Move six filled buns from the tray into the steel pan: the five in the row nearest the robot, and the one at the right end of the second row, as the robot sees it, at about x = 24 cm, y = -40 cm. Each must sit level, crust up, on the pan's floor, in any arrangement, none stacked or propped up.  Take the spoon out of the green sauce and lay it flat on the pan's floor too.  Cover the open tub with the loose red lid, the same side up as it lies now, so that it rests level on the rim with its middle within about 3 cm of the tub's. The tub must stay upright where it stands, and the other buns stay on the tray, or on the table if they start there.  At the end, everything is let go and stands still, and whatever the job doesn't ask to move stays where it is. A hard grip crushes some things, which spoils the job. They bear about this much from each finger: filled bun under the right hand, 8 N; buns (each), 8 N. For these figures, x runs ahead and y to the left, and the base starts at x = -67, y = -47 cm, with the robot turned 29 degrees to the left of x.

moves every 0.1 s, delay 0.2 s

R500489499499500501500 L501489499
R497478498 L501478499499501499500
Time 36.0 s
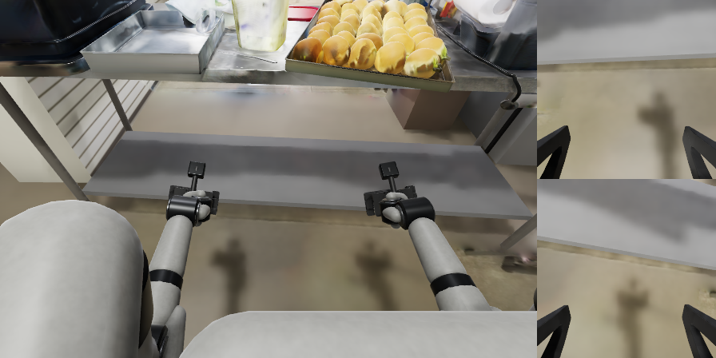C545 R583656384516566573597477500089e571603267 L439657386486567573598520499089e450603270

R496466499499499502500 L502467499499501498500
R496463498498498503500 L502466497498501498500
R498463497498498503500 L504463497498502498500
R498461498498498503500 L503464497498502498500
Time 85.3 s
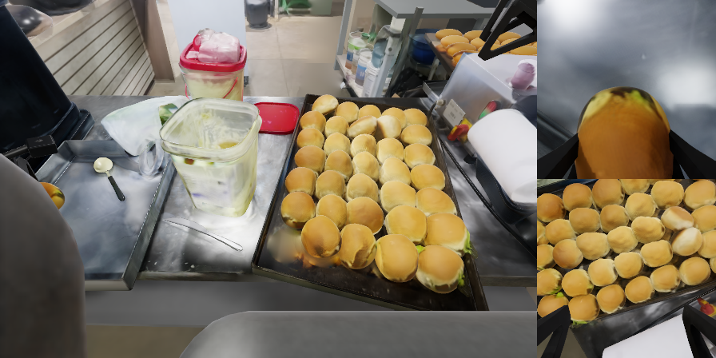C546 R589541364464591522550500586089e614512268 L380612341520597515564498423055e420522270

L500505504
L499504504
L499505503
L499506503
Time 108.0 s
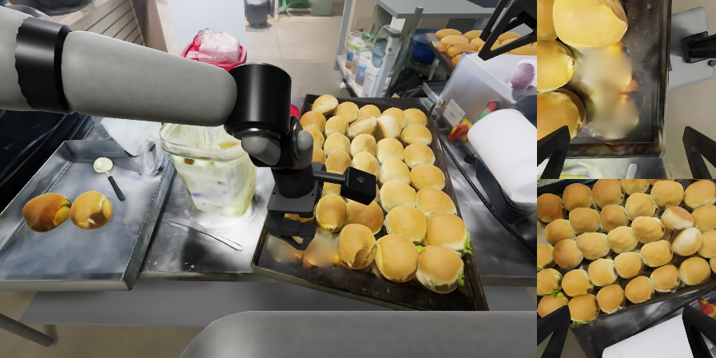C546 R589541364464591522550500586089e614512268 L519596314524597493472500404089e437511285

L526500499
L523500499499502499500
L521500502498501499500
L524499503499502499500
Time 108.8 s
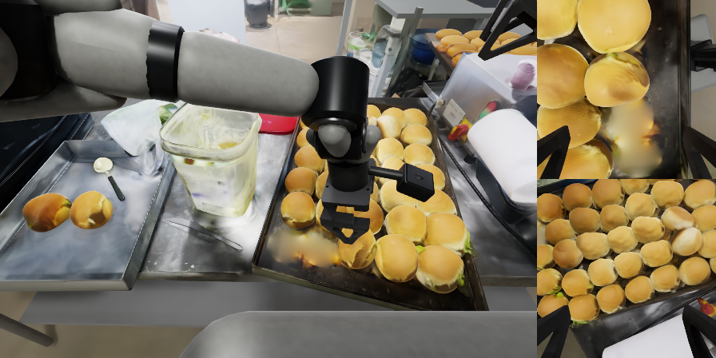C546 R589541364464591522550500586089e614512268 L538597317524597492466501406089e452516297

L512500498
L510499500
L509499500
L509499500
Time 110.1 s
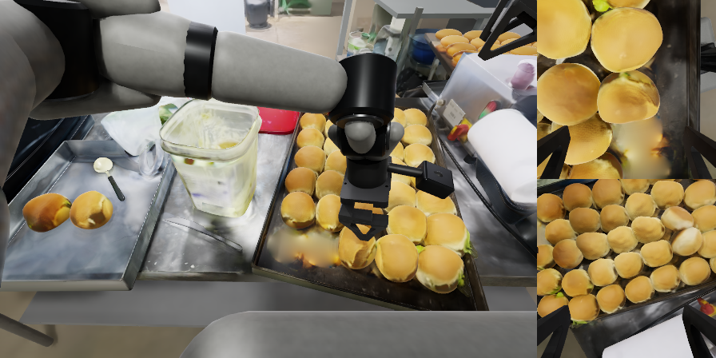C546 R589541364464591522550500586089e614512268 L545596318524597492465501406089e457517300

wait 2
L500503499499493500500
L500507498499486500500
L500510497500483500500
L501511496499482500500
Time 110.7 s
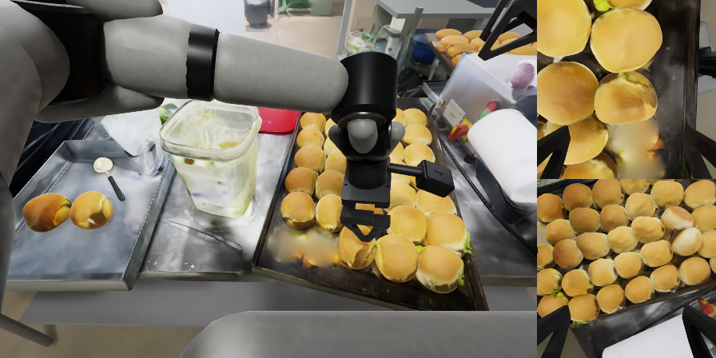C546 R589541364464591522550500586089e614512268 L545597318524597492472499404089e458520301

L502512496499482500500
L502514494499482499500
L502522495499488499495
L500529497499493500495e503513500
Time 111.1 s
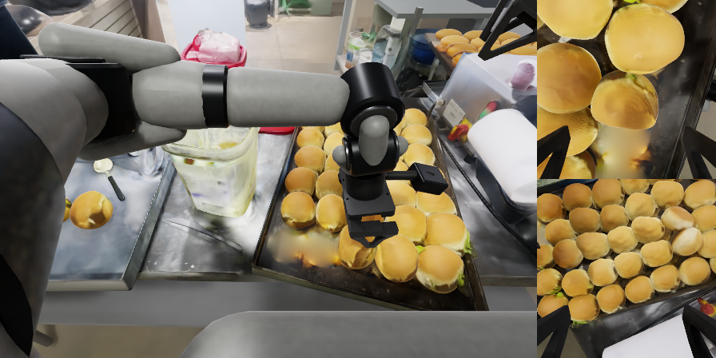C546 R589541364464591522550500586089e614512268 L545601317525597499498500400089e458532304

L500530500500497500495e504502500
L500529499
L501524503502500500495
L501523500501500500495
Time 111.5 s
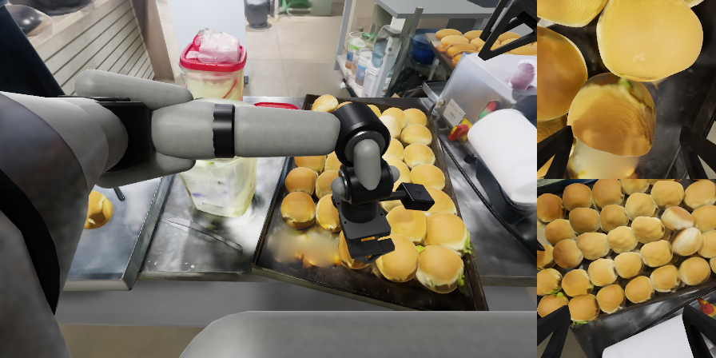C546 R589541364464591522550500586089e614512268 L545612316526597499508497400084e459541305

L500515497500501500495
L501505499501501500495
L501501499501500500495
L501501500501500500495
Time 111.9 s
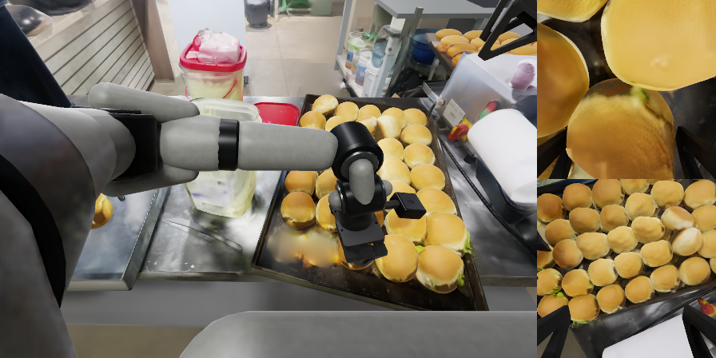C546 R589541364464591522550500586089e614512268 L545618317525597501508499400077e460544305

L500501499500500500495
L500500499500501500495
L499500500501500500495
L500500499500500500495
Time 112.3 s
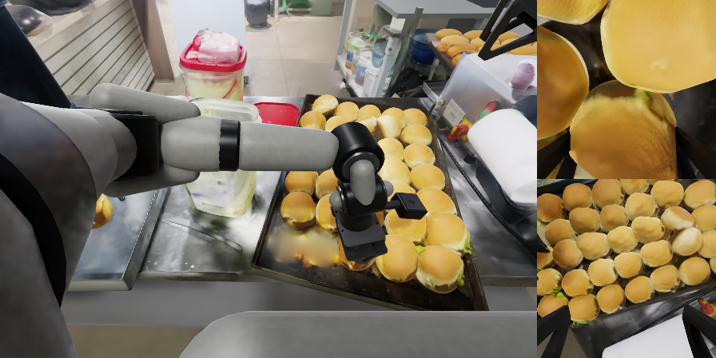C546 R589541364464591522550500586089e614512268 L545618317526597501508499400069e460544305

L500500499500500500495
L500500499500500500495
L500500500500500500495
L500499500500500500495
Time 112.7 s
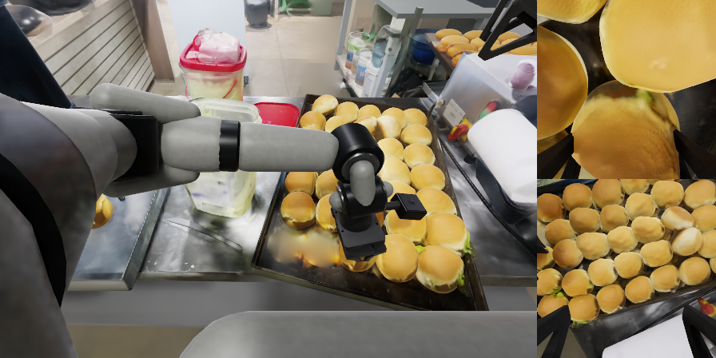C546 R589541364464591522550500586089e614512268 L545618317525597501508499400063e460544305

L500499500500500500495
L500487500500500500509
L500474501
L500465499
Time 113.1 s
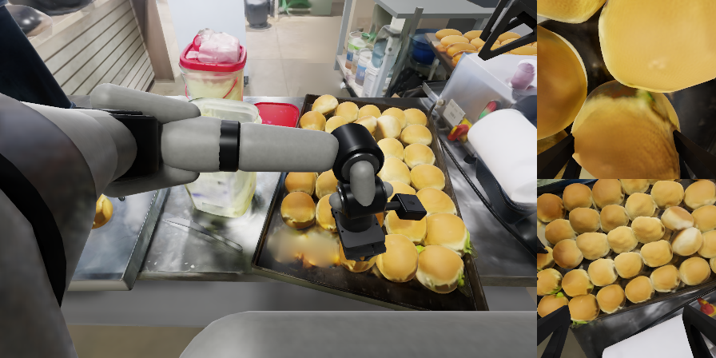C546 R589541364464591522550500586089e614512268 L545619316525597501508499400062e460544305

L500459506
L499460504e498465499
L499460504e499459497
L500473505
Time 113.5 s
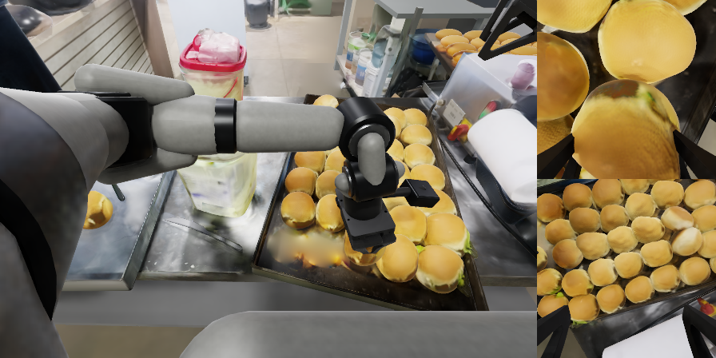C546 R589541364464591522550500586089e614512268 L545607315525597498508496400063e460538305

L500488504
L501496502
L501497501
L501496501
